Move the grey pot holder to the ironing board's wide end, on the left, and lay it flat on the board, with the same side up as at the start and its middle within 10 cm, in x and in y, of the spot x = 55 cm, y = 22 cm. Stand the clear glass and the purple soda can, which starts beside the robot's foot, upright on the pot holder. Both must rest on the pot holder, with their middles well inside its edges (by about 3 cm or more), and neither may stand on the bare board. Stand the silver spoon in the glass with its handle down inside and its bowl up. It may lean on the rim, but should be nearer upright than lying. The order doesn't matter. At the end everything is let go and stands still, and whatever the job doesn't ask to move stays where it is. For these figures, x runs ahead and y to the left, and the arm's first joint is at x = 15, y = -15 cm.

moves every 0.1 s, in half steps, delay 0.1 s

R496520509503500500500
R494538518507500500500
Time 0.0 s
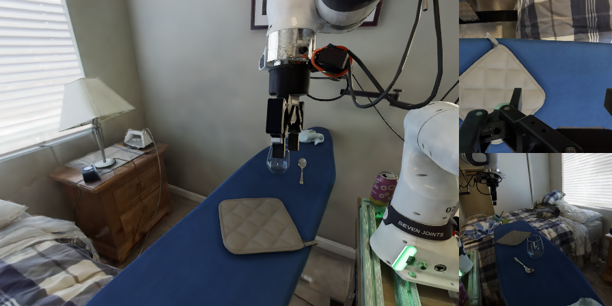C526 R528554353499596472448476418087e644470351

R489564532512498501500
R489584542516498502500
R489594546517496500500
R491596550519496501500
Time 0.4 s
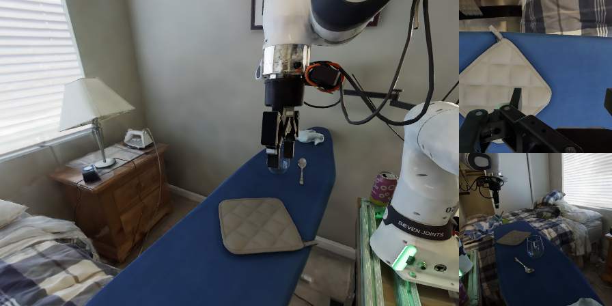C526 R526563356499597477448480417087e641468351

R490596552519496501500
R490594552519496501500
R490594552519496501500
R488594553519496501500
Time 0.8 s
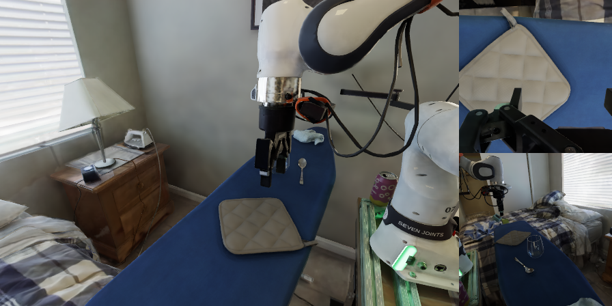C526 R524576362499599484449486415087e633466352

R490592552518496503500
R490592552518496503500
R490592552519496501500
R489588549519496501500
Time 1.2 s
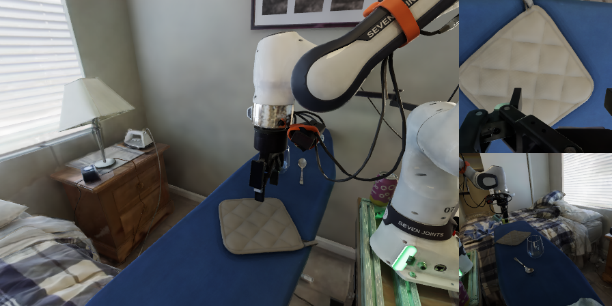C526 R522590369498600492450492414087e624464354

R491564536514498501500
R493556530512498501500
R493548527512500501500
R496544526510500503500
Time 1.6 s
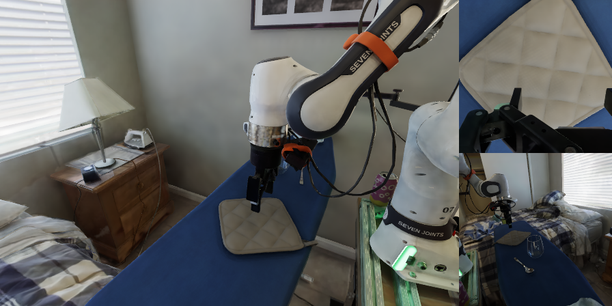C526 R520599373498600498452497413087e615463356

R497540525509502501500
R499530519507502500500
R500526517507502500500
R498522516506500502500
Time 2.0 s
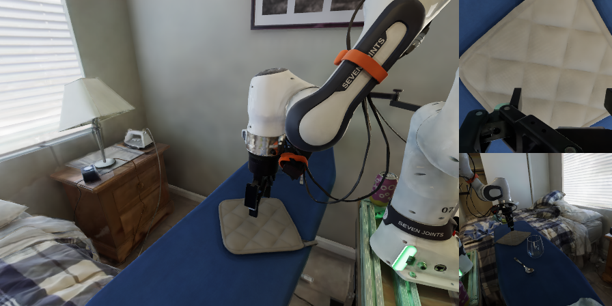C526 R520604376498600500452499412087e609463358

R498520516506500502500
R498520516506502502500
R498520516508502503500
R499518514506502502500
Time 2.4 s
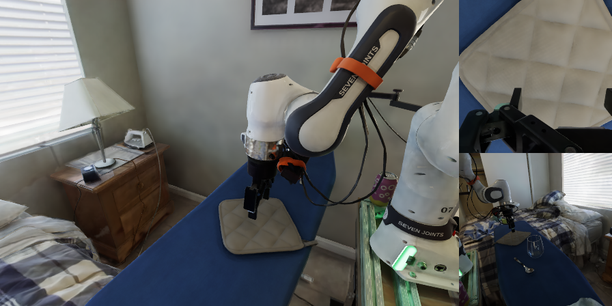C526 R519606377498600502452501412087e607463360

R502514511
R501508508
R501504508
R500502507
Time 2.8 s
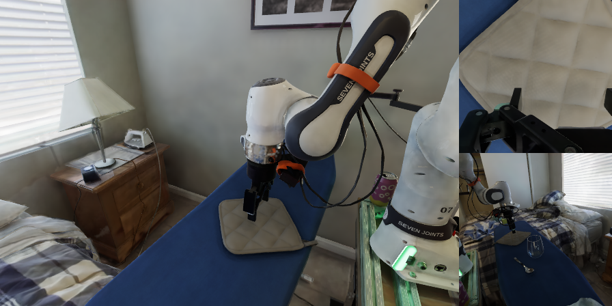C526 R519608378498600502452501412087e605463360

R500500507
R500500507
R503502507
R504502505
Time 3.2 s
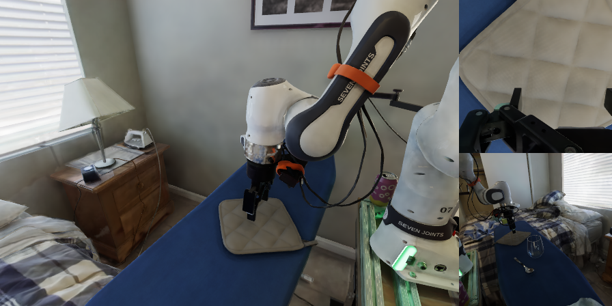C526 R519608378497600504451502413087e605463360

R503502502
hold
hold
hold
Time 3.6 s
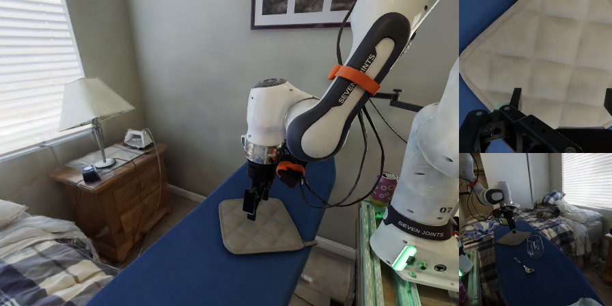C526 R519608378497600504451502413087e604464361

hold
R502518501
R503538502
R504554501
R503564500
R501562498
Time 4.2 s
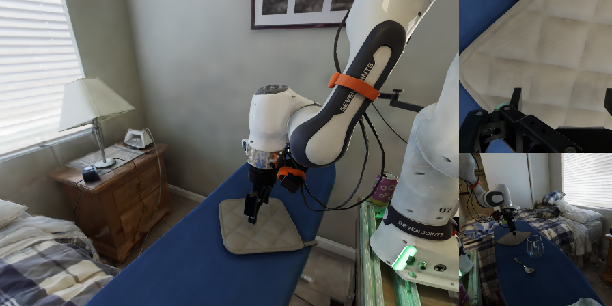C526 R520614379497600505452503413087e600464363

R497556498
R491544491
R485532487
R470520476
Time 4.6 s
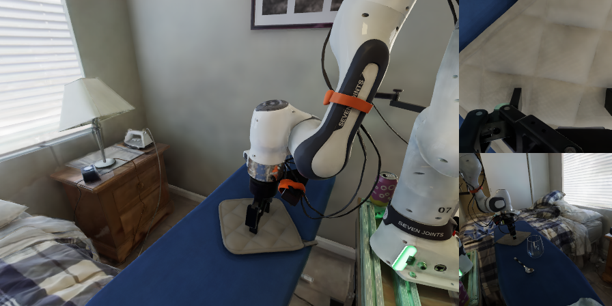C526 R520621378497600505452503412087e593466367

R459512465
R445512443
R435514426
R436514421
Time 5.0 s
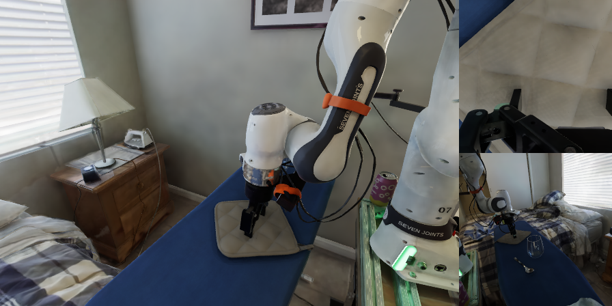C526 R515620373495600505451502413087e590467368

R436514421499500494500
R437514423500500493500
R436516424499500492500
R435516423500502490500
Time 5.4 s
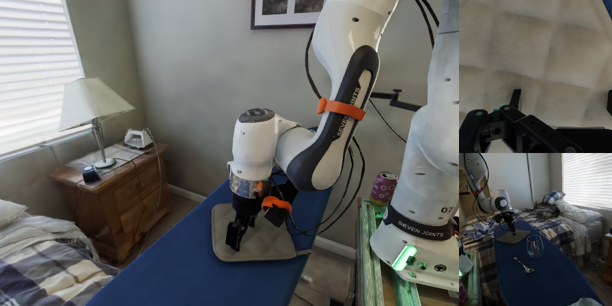C526 R506621361493600504452501412087e584469368

R433516422500502490500
R435516423501502491500
R433516422501500491500
R434516425501500491500
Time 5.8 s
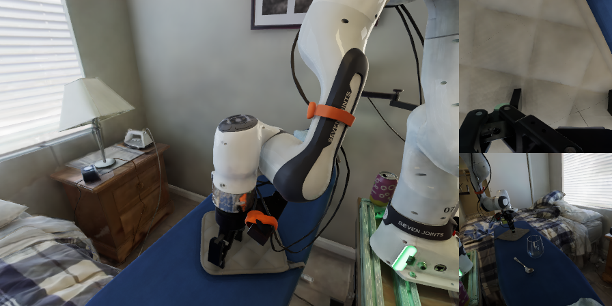C526 R496621349494600504452500412087e577472367

R432516426501500491500
R432516426503502492500
R432516426503502492500
R438516433503502492500
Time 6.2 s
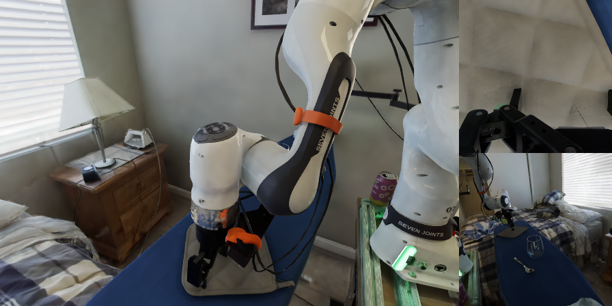C526 R487621338494600503452499412087e570476366

R442516441504500491500
R448516450506500492500
R457502464506500492500
R469488475505502494500
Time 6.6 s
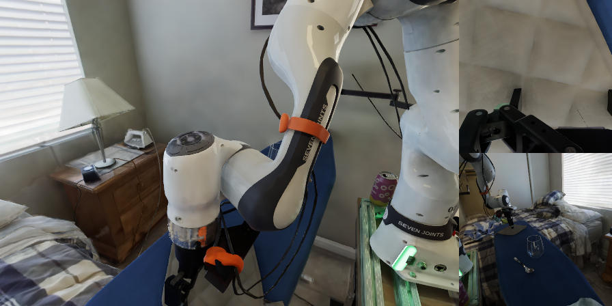C526 R480621328494600502452499412087e565479364

R485460494505502494500
R498434506505502494500
R507424510505502494500
R515418513503500492500
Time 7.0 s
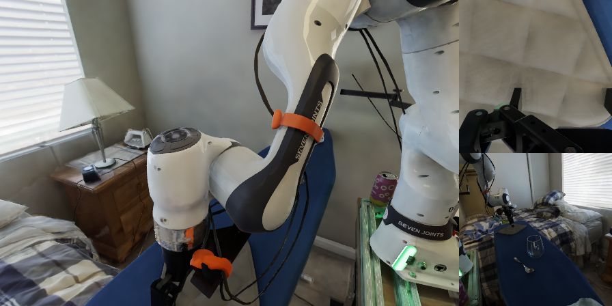C526 R476616327494600503451499413087e565479363

R518438516503498492500
R519460514503498492500
R522480511501498491500
R524492508503498490500
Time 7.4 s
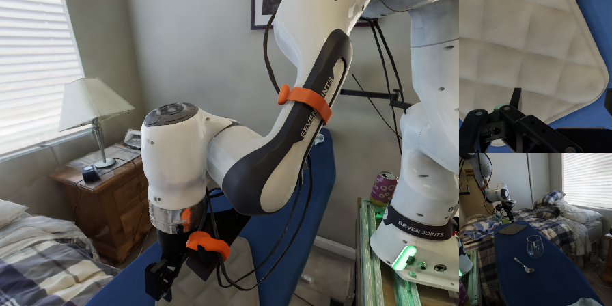C526 R476609328493600504451500413087e569476363

R524494508503498490500
R523494506501498491500
R516492505500498493500
R510490503
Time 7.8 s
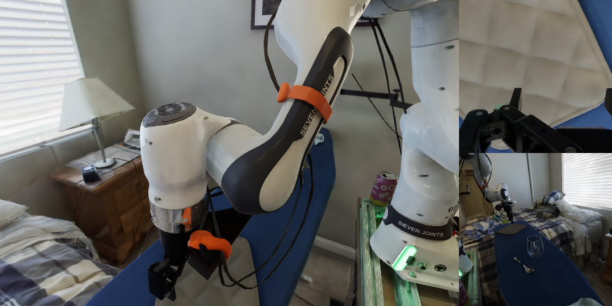C526 R478609328497600504451502413087e570476362

R506492502
R502496501
hold
hold
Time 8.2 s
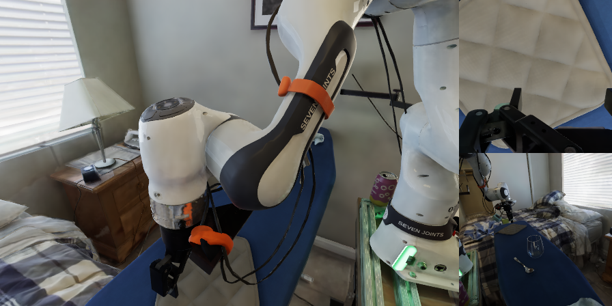C526 R479608329498600505452503413087e571475362

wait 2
R512494524500504500500
R528486550
R531484559500506503500
R536476576500506503500
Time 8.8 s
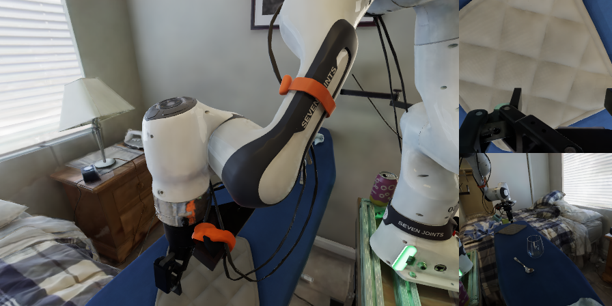C526 R482607333499600504450503413087e573474363

R540472581499508504500
R543470583501508506500
R545470587500508507500
R545470587500508507500
